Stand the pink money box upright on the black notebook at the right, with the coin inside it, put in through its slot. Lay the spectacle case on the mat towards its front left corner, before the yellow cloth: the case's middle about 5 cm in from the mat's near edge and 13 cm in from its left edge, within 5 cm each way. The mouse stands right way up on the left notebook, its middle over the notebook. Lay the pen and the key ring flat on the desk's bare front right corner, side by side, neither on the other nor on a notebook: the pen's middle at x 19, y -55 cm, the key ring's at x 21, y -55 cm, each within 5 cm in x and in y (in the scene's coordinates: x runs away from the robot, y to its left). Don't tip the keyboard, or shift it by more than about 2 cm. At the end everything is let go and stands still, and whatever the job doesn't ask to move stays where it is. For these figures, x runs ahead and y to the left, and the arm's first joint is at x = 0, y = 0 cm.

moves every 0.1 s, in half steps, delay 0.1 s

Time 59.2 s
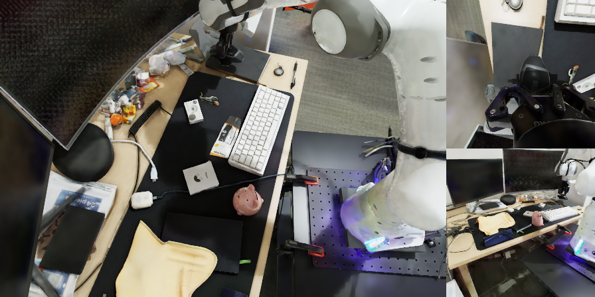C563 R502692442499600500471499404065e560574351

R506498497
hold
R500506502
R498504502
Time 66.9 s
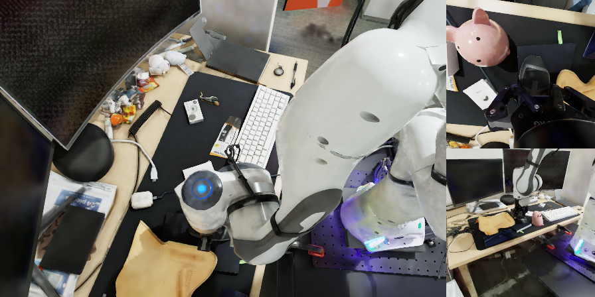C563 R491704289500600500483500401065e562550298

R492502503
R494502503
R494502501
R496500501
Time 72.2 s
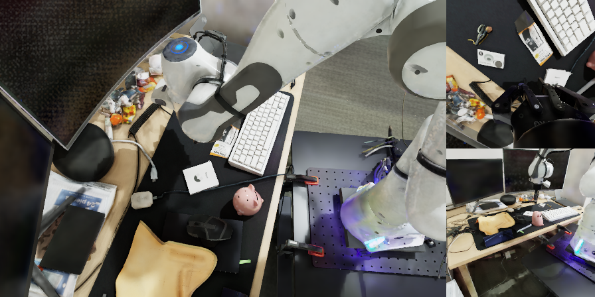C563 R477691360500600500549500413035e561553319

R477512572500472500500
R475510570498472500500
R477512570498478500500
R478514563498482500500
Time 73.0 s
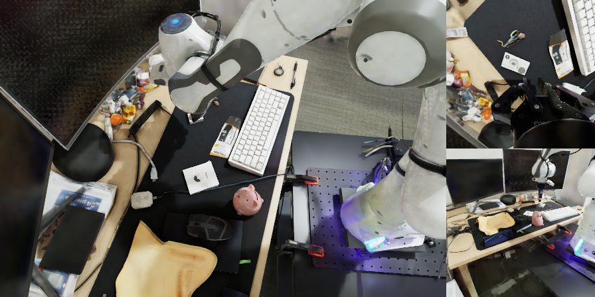C563 R474693377501600500564500423035e557559327

R484510518498494502500
R486510516498494502500
R486510516498494502500
R488510516498494502500
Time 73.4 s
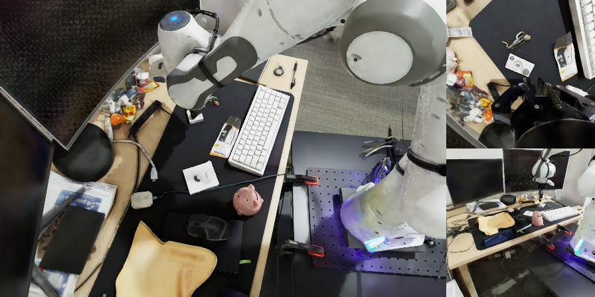C563 R473694380501600501565500424035e556560328

R487508512498494502500
R489508507
R490506501
R492506499
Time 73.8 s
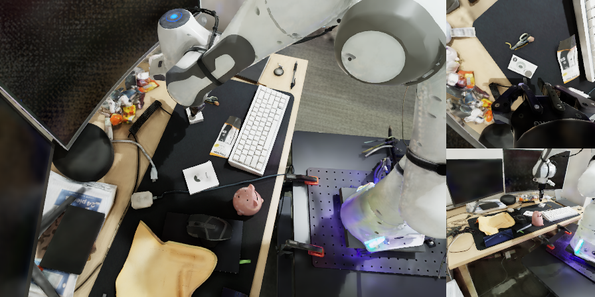C563 R473694382501600501567500426035e555561329

R492504497
R492504497
R494504497
R496504499
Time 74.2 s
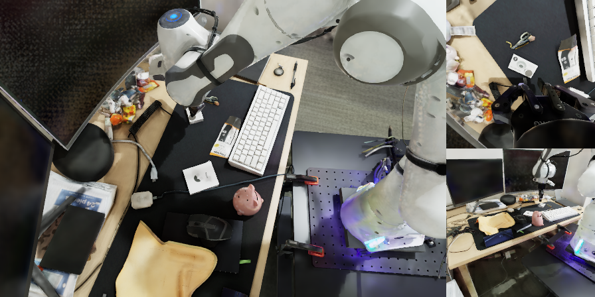C563 R472694382500600500568500426035e555562330

R496502501
R498502500
hold
hold
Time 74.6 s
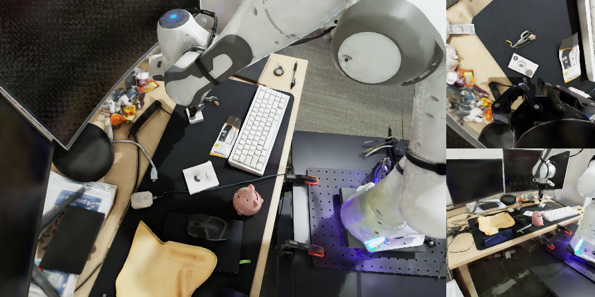C563 R472695382500600499568500426035e555562330

hold
R501500504500496500500
R503502506500490500500
R508506513500480500500
R512510519500472500500
R515518520500470500500
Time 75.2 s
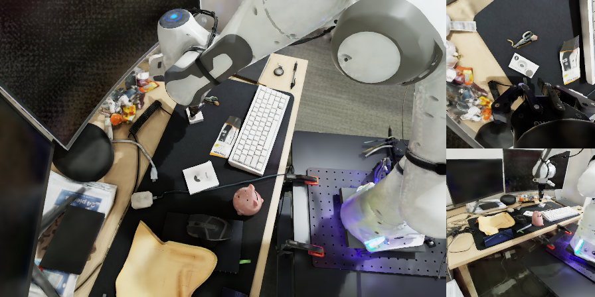C563 R472695383500600499572499431035e555562330

R513522521502472500500
R506532515502480500500
R501538510502488502500
R497534508504492501500
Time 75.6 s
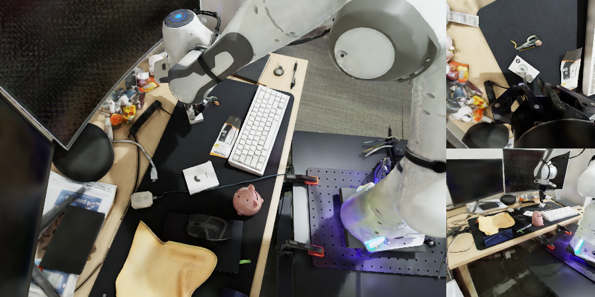C563 R475699384501600498580498440035e554564332

R497532506
R497526508
R497522508
R497516508
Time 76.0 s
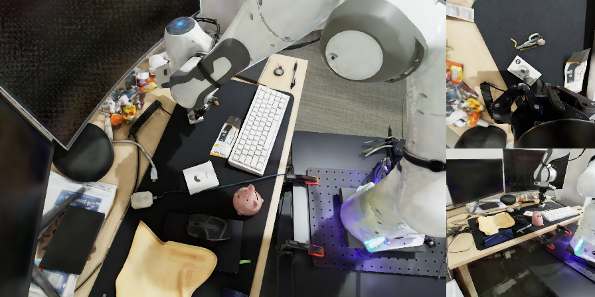C563 R475703384501600498581498441035e553566334

R497514508
R497514508
R497512508
R497512508
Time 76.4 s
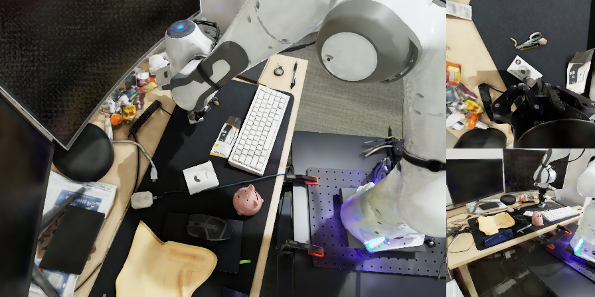C563 R474705384500600498581498441035e552567334

R497512508
R499512508
R499510508
R499510508
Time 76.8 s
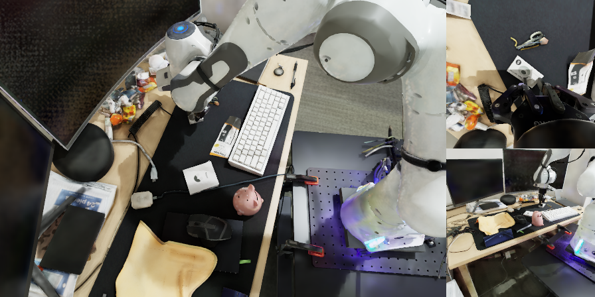C563 R474706384500600498581499441035e552567334

R499510508
R499510508
R501510508
R501508506
R502508504
R504508501
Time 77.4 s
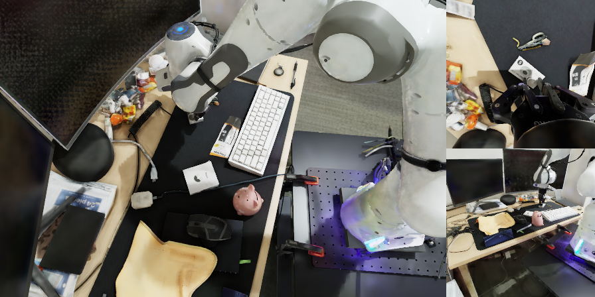C563 R474706385500600500582500443035e552567335

R504508501
R504508499
R504508499
R504508499
R504508499
R504508499
R504508499
R504506501
R506502501
R506504501
R506504501
R506504501
R506504501
R506504501
R506504499
R506504499
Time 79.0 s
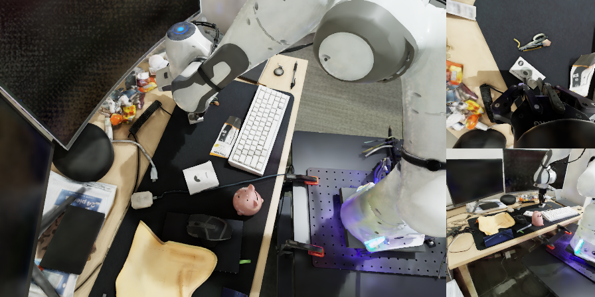C563 R474706386500600500582500442035e552567335

R504504499
R504504499
R504504499
R504504499
R504502499
R504504499
R504502499500502498465
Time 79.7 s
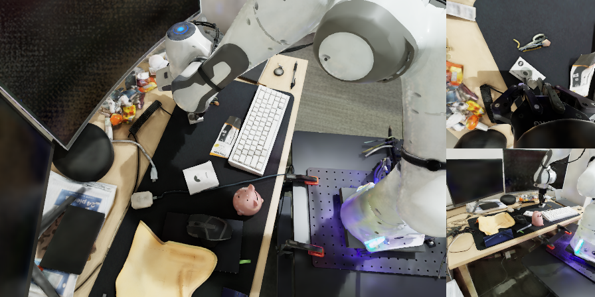C563 R474706386500600500582500442035e552567335

R504502499500502498465
R506504497498500498467
R503504496498500498477
R503504496498500498477
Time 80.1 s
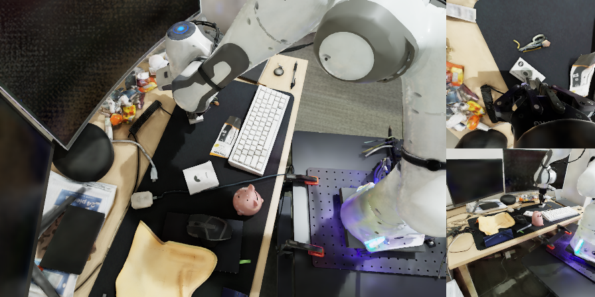C563 R474706386500600500581501442023e552567335

R503504496498500498477
R503504496
R503504496
R503504496
R503504496
R505488495
R505470495
R509438489498504498490
R512406482498508498490
R520370465498524498490
R528340448498538500490
R529364446498532500490
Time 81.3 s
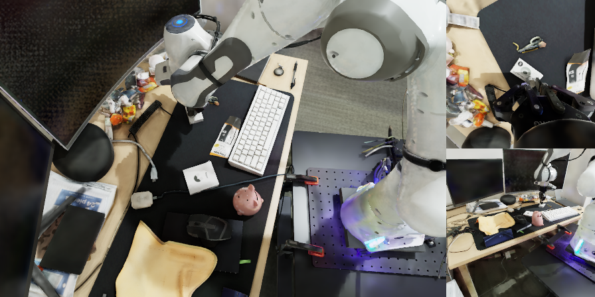C563 R474697386500600501575501434023e555563332

R541384428498528500490
R550408415498526498490
R558420404496528499490
R548434421496522499490
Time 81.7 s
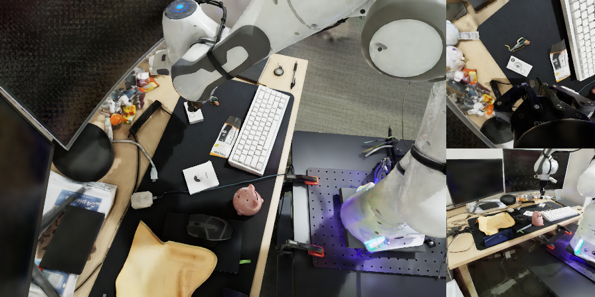C563 R477686380500600501567501426023e562556326

R554444418498518500490
R557452412498516500490
R564460401498518500490
R552462419498514502490
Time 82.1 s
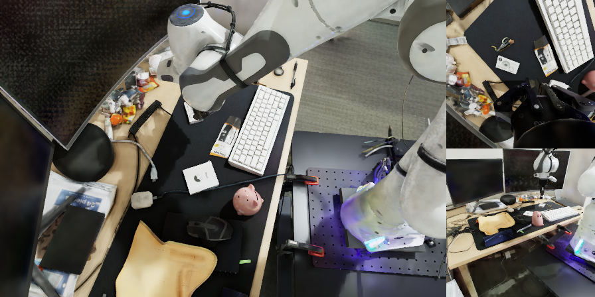C563 R483683368502600500559499419023e568550320

R550462417499512504490
R552464417501514504490
R554466406501514506490
R544466420501512506490
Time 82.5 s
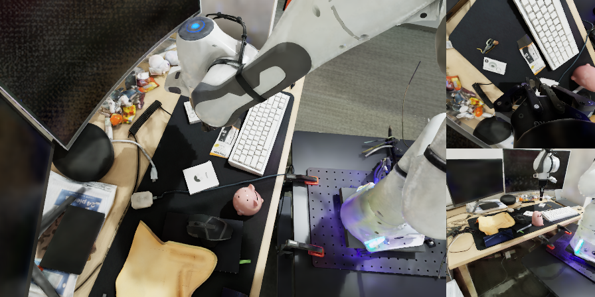C563 R490683358503600500554498416023e573547315

R546464415501512506490
R548464415501514506490
R552466407501514506490
R544468422501512506490
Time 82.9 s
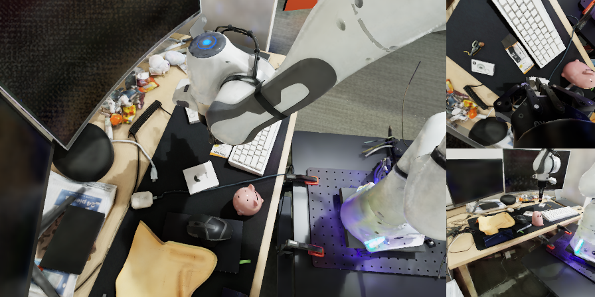C563 R494682348503600500550499413023e578544311

R546468419501512506490
R548468417501512506490
R553468408501514506490
R545468424499512506490
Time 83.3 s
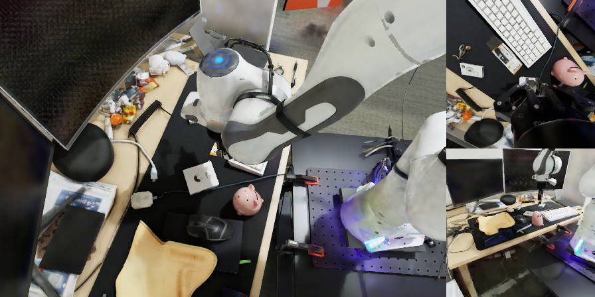C563 R501682336503600500544499410023e585542306

R546468419499512506490
R546468417499514508490
R549472411499516508490
R542472422499514508490
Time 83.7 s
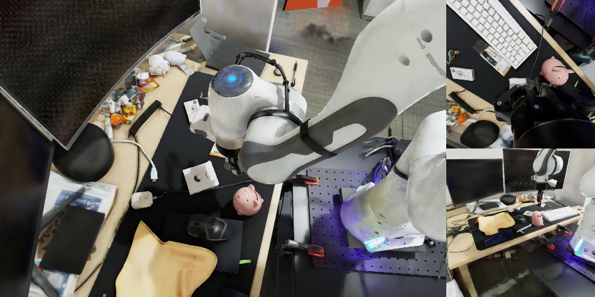C563 R507682326503600500539499408023e592540301

R539472430499512506490
R534472439499510506490
R531474446499510506490
R528474450499510506490
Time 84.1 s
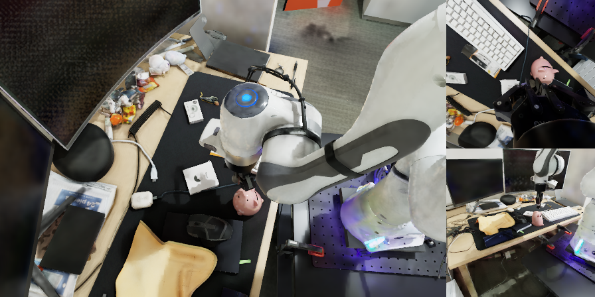C563 R511681318503600501535500406023e597540298

R525474456499508506490
R519476463497508506490
R518476465497506506490
R516476468497506506490
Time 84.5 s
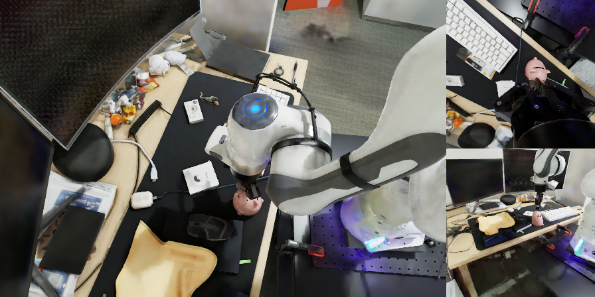C563 R514681313502600501533500405023e601540296

R516478468499506506490
R514478468499506506490
R513478472499504506490
R509478477497504506490
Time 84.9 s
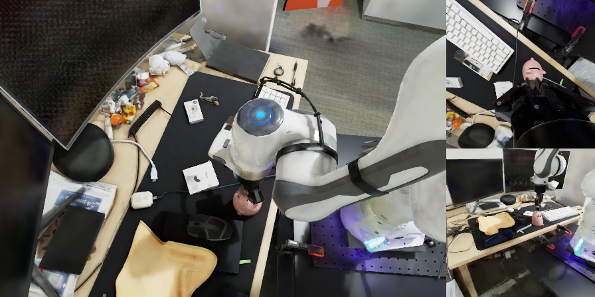C563 R515681311502600501531500405023e603540295

R508478483497502504490
R506478485497502504490
R504478485497502504490
R504478485497502504490
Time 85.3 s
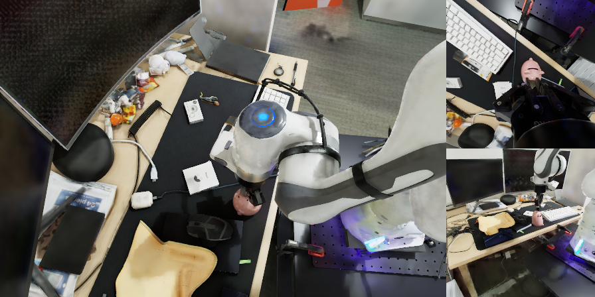C563 R516681310502600501531500405023e604540294

R504480487
R505484493
R506488497
R506494501
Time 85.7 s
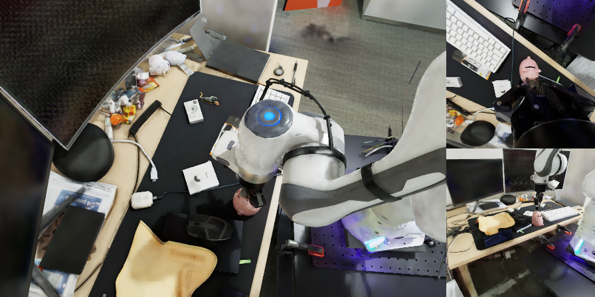C563 R516678308500600500529500404023e608540293

hold
hold
R498504502
R498504502
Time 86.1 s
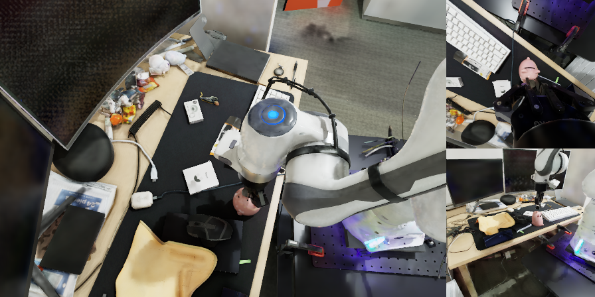C563 R517678308500600500530500405023e609540293

R496504501
R496504501
R496504499
R496504499
R496502499
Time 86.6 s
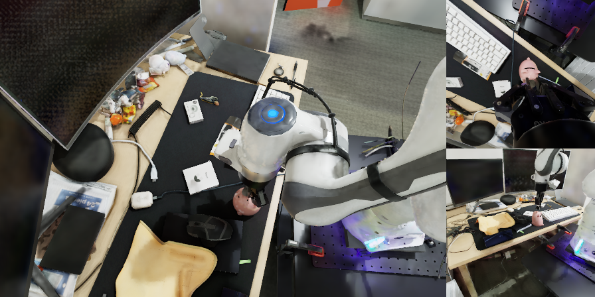C563 R517678309500600500530500405023e609540293

R494500499
R494498501
R494498501
R496498501
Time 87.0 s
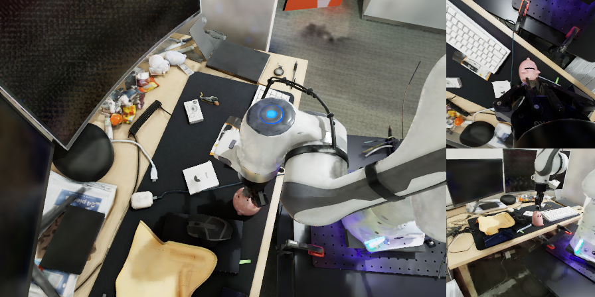C563 R517678308500600500530500405023e609540293

hold
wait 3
R515502504501504496490
R529502508503506492490
R557504517506514481490
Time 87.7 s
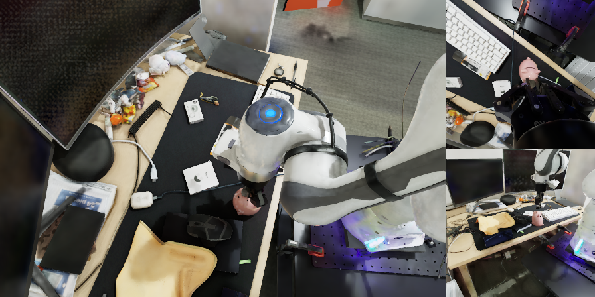C563 R517678308501600499530499405023e608540293

R578504526509520475490
R585506533512522470490
R583504536514522470490
R560502529514518480490
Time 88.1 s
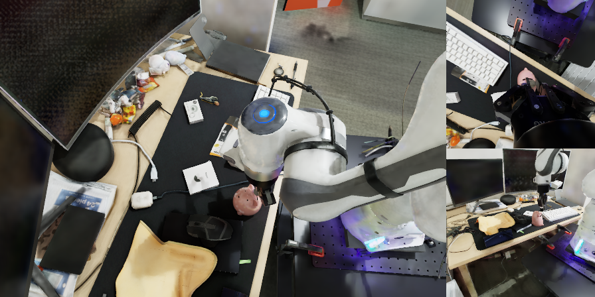C563 R527680310515599499521496402023e608540293

R535514522513512488490
R518524516511506494490
R512534513510504497490
R509534511508504497490
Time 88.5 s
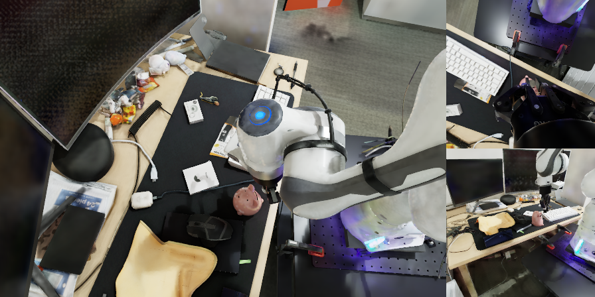C563 R531682312520598500518497402023e607540293

R501532510508502499490
R495528511508502501490
R491524509508502501490
R491518509508502501490
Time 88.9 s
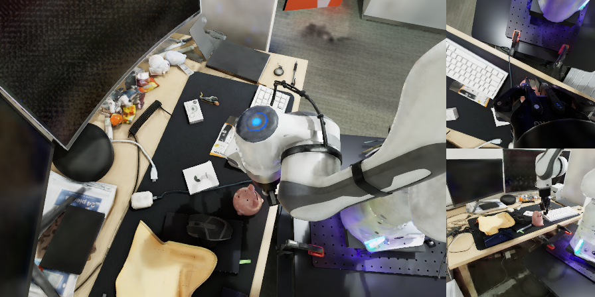C563 R531686311521598501517497402023e602540294

R487516508508502501490
R483514508508502501490
R481514507506502503490
R485512508506502503490
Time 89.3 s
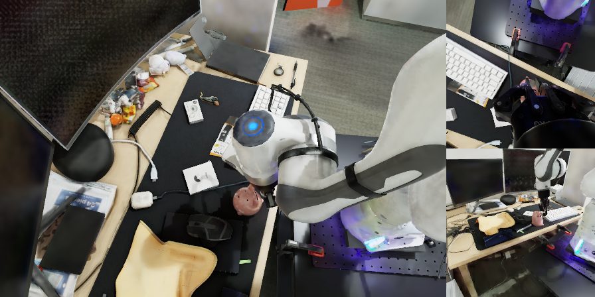C563 R530687311521598501517497402023e599540295

R489510507506502501490
R493506509506502501490
R495504509506502501490
R495504511508502501490
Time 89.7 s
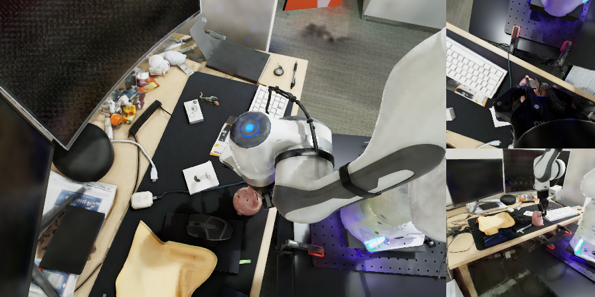C563 R529688311521598501517497402023e597540296

R497502510508502503490
R497502508506502501490
R499502504
hold
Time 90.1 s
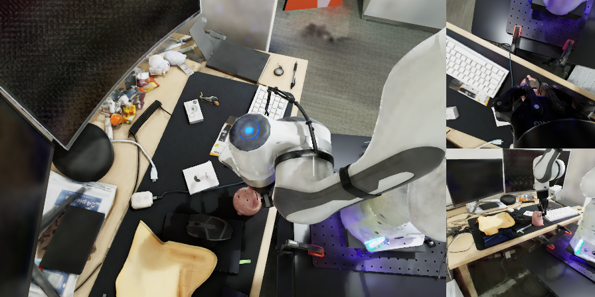C563 R528688312521598503516500401023e597540296

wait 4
R500502498
R498504496
R494506497
R492506497
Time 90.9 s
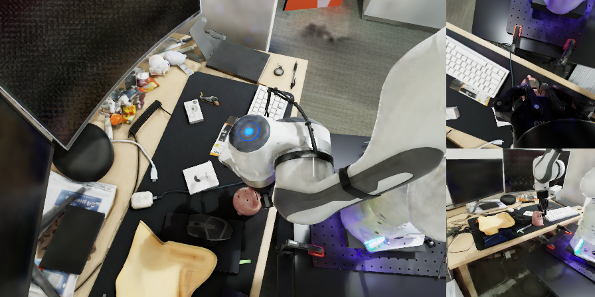C563 R528689312521598504516500401023e596540296

R489506495
R489506495
R485504496
R485502496
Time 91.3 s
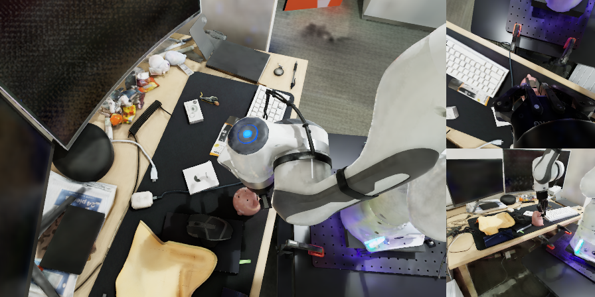C563 R527690311521598504516500401023e595540296

R483502496
R483502496
R487502496
R490502497
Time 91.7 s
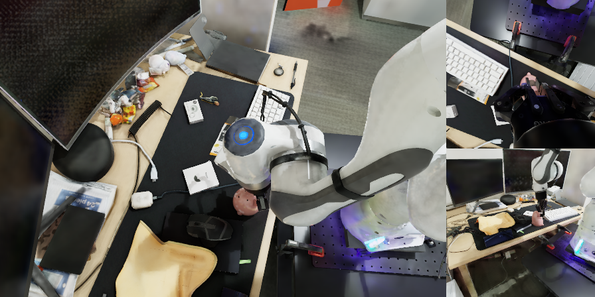C563 R525690311521598504516500401023e593540297

R494500499
R496500499
hold
hold
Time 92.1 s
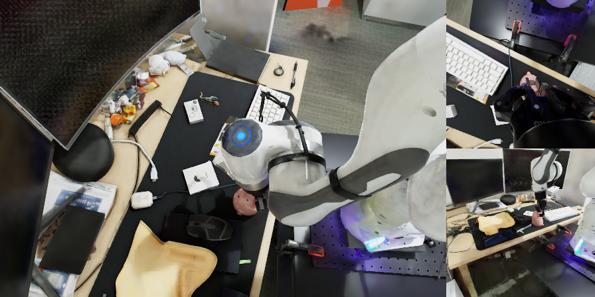C563 R525690311521598504516500401023e592540297

hold
R498498500500500500514
R498500500500500500508
R500500500500500500508
hold
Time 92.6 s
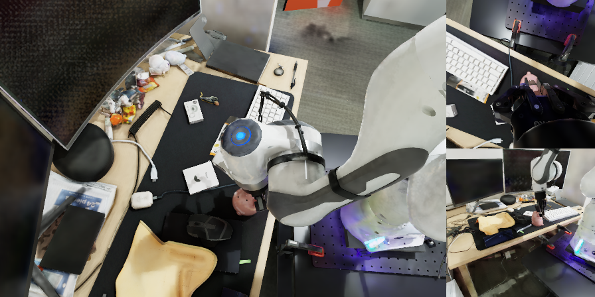C563 R524690311521598504516500401030e592540297

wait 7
R510502503499496504500
R519506508497490508500
R532514512496484517500
R542518517495478521500
